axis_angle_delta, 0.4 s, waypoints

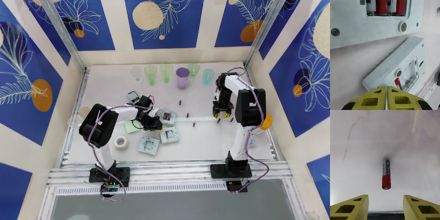R 285 -295 65, -36 1 -93, -3 -100 0, 34. L 233 43 39, -14 -66 -74, -17 -72 67, 0. Camera -203 24 971, 52 -1 -86, -3 -100 -1

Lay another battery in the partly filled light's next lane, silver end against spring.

right position: 0.0 -0.1 -2.4; rotation: -0.22 -0.97 0.07 0.2; gripper: 3.4
left position: -0.6 0.7 -0.8; rotation: 0.90 0.43 0.05 2.2
